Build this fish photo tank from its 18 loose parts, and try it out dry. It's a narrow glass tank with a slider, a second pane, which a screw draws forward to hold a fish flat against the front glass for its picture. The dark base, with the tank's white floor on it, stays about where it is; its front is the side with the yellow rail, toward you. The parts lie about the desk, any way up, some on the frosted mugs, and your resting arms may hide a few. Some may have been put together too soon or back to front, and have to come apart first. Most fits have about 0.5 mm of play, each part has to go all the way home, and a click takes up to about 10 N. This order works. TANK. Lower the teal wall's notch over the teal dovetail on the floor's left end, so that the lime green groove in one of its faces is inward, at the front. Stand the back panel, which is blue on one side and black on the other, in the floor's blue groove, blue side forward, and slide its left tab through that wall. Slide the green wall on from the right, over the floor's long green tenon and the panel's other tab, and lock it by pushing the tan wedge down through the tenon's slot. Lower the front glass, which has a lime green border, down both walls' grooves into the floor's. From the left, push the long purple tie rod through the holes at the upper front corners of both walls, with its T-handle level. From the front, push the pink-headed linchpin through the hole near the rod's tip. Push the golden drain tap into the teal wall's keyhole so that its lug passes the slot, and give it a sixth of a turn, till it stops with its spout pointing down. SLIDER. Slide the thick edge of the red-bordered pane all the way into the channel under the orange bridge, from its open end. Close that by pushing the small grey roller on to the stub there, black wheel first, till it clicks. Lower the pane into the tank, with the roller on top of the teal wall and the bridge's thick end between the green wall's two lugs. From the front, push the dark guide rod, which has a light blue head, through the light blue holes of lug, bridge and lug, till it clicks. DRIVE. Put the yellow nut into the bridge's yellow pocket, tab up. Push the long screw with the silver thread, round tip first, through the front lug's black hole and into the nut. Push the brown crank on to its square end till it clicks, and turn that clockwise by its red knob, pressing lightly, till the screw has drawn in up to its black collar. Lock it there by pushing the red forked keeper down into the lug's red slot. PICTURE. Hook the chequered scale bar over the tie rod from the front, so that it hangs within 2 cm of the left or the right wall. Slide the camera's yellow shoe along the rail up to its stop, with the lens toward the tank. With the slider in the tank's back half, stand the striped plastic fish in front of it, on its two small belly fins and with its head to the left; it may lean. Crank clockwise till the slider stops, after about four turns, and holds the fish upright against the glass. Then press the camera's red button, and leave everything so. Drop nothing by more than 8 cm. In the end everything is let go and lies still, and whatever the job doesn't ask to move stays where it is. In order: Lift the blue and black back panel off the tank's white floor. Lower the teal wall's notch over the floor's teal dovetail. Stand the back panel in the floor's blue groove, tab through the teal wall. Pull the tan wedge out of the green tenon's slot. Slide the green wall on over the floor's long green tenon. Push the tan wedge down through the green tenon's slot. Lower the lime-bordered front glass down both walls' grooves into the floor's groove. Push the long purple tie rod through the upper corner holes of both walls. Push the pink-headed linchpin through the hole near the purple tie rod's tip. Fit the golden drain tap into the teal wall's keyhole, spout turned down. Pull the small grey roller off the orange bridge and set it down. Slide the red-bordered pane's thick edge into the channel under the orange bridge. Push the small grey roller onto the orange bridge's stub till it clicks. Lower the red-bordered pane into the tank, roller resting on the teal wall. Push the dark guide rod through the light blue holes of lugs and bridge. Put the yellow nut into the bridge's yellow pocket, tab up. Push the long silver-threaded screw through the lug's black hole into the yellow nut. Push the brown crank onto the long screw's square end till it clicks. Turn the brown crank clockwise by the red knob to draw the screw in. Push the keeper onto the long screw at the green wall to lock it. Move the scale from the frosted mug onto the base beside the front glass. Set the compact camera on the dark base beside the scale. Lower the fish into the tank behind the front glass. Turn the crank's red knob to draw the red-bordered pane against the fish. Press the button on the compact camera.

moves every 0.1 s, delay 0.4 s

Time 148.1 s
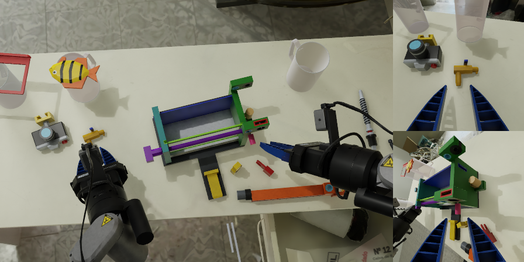C574 R536751314428557540568570524034e619670244 L436775316466556575592503539038e425718210

L498503504
L498502502
L499501501500499500461
L499500500500499500461
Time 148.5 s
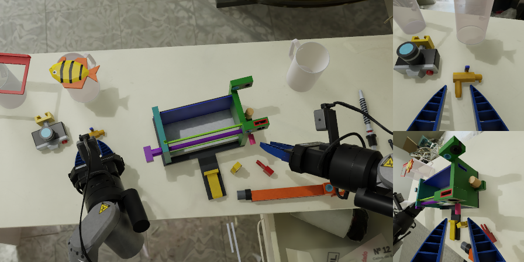C574 R536751314428557540568570524034e619670244 L434779321466557575592504539038e426719215

L499499500500500500476
L499499500500500500489
L498500500500500500489
L498500500500500500489
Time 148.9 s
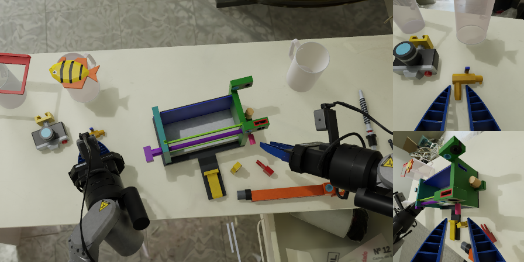C574 R536751314428557540568570524034e619670244 L434779322466557575592504539018e426719216

L499493500
L499485500
L498481501
L497481500
L498489500
L498496500
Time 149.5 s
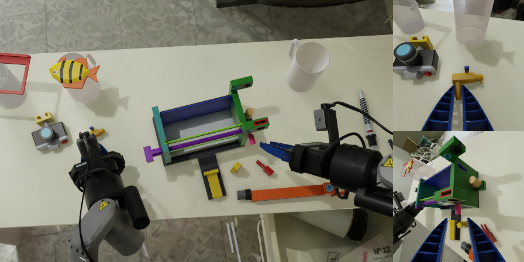C574 R536751314428557540568570524034e619670244 L434777322467557575592503539012e426719216

L498500500
hold
hold
hold
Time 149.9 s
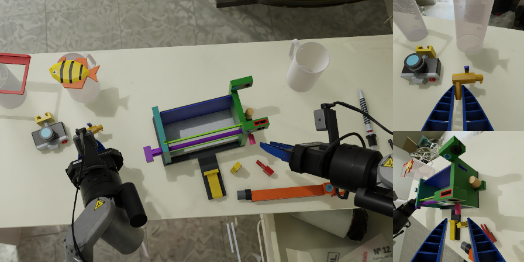C574 R536751314428557540568570524034e619670243 L434772322467557575592503539012e424718215

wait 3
R495494500500500503508 L506495500501503500490
R489488499502501507508 L514490500502506499490
R481480498504502512500 L526482499505510497490
R476476497505502515500 L534477498507513497490
R475474497506503516500 L542470497508517496490
R475474496506504516500 L548466497508520495490
R480479496504503514500 L551466497509520495490
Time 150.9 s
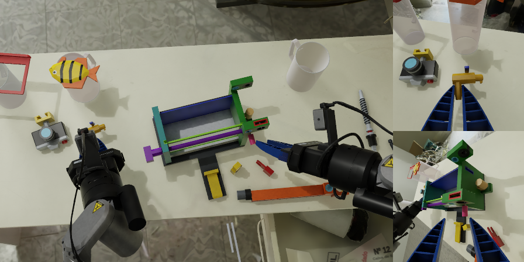C574 R534748314425552541564572525041e620672242 L436770322469556577593502536012e423717214

R484484498503502511500 L554467497509520496490e491494495
R490490500502502507500 L557472497508521496490
R493493500501502505500 L558476497507521496490
R497497500 L557481497506521497490
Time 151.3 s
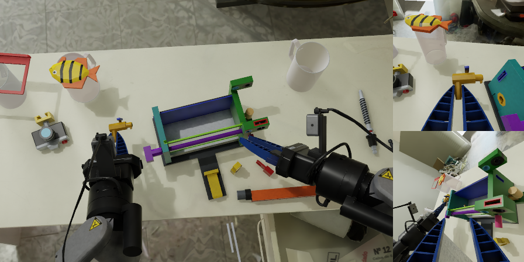C574 R522736313417528548547583531041e617685232 L455756321496546589599492509012e416714210

L557484498506520497490
L550487498506517497490e502502516
L543489498505515497490
L535492498503512498490
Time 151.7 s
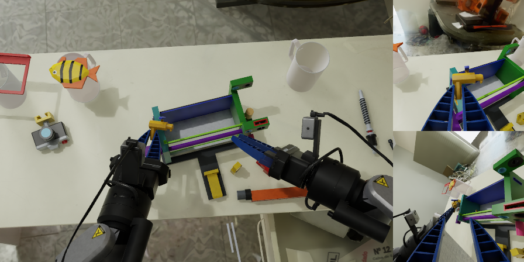C574 R518732313416519551539586533041e614691228 L478745319526536590597487477012e413712211

L529493499502509499490
L520495499502506499490
L514496499502505499490
L508499498
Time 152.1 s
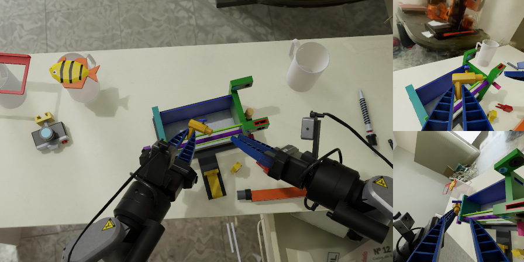C574 R518732313416518551539586533041e614691228 L497739318548528583588486454012e413712218

L504499499
L502500499
L502500499
L502500499
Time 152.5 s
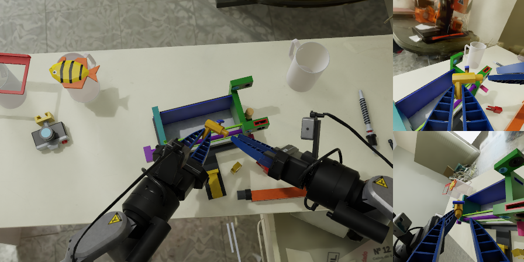C574 R518732313416518551539586533041e614691228 L504738317555525580584486447012e413712222

L502500499
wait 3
R495502504
R490504508498502500500
R485504510
R482504509
R485503507
R490502505
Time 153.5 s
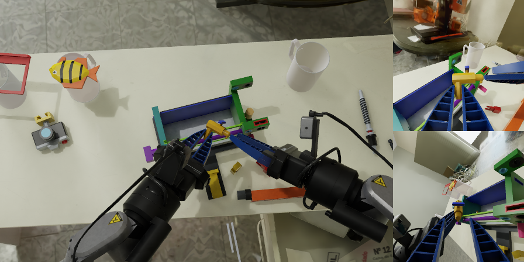C574 R517732314416519552539586532041e613692229 L505738317556525579583486446011e413712223

R495501503
R497501502
R498501500500500500465
R499501500500500500465
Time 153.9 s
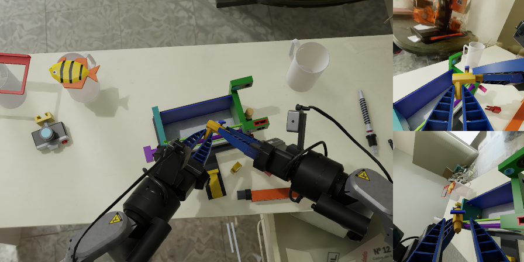C574 R511734318417519552539587531041e610694233 L505738317556525579583486446011e413712223

R500501500500500500479
R499500499500500500489
R499500499500500500490
R500500500500499500489
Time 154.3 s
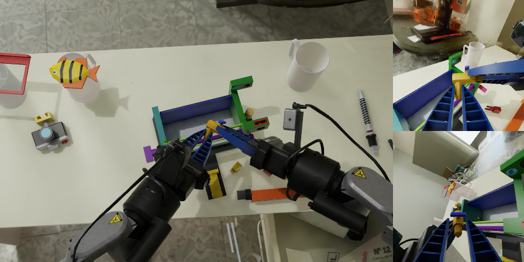C574 R510734318417519552539587531023e609695234 L505738317556525579583486446011e413712223

L500500500500500500525
L500499500500500500525
L500500500500500500518
hold
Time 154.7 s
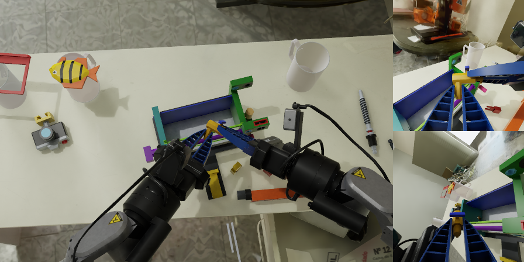C574 R510734318417519553540586531017e609695234 L505738317556525579583486446011e413712223

hold
hold
hold
L496498493
